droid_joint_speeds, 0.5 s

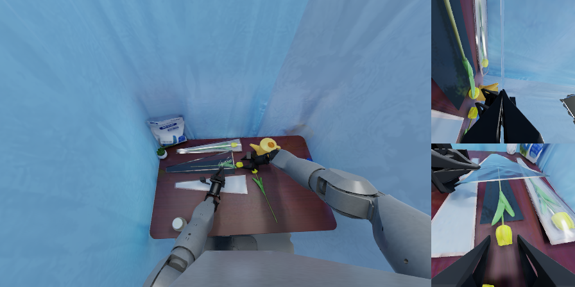R joints -42 -22 90 30 -37 31 45, 570 -105 41, 8 80 -60, 100 -5 6, 50. L joints -1 1 -22 -47 101 7 50, 515 29 86, 95 -30 9, -2 23 97, 1. Torso joints -68. Base. Head 0 60. Camera 161 59 974, 51 0 -86, 0 -100 -1

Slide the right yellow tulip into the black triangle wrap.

[0.00, 0.00, -0.01, 0.00, 0.01, 0.00, 0.00, 0.45, -0.02, 0.01, 0.00, -0.05, 0.00, -0.01, -0.03, 1.00, -0.009, 0.000, 0.000, 0.000, 0.00, 0.00]
